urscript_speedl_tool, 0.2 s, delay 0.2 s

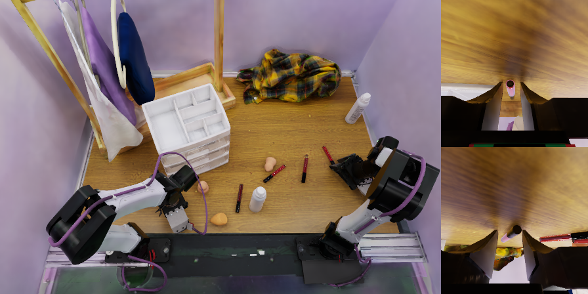R 438 945 457, -19 94 28, -82 1 -57, 39. L -189 947 356, -14 96 23, -87 0 -49, 28. Camera 958, 0 87 50, 100 0 0

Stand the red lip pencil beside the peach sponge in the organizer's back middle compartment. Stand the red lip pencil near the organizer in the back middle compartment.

speedl(in_tool([0.000, 0.000, -0.002, 0.00, 0.00, 0.00]), a=5) # right
rq_move(255) # right
speedl(in_tool([0.000, 0.000, 0.000, -0.02, 0.00, 0.00]), a=5) # left
rq_move(255) # left
